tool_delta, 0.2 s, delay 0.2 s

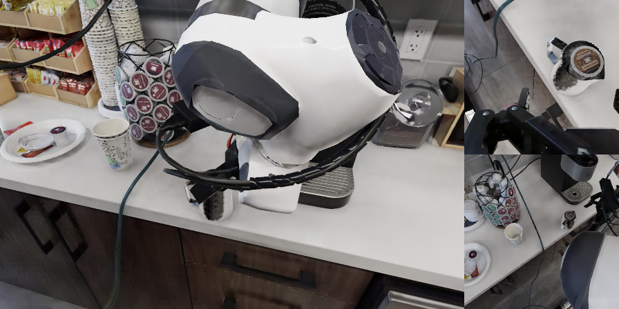R -17 337 371, -36 81 47, 74 -5 67, 88. Camera 490, 0 60 80, 100 0 0

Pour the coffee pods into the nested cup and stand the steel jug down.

R490522540488507525500
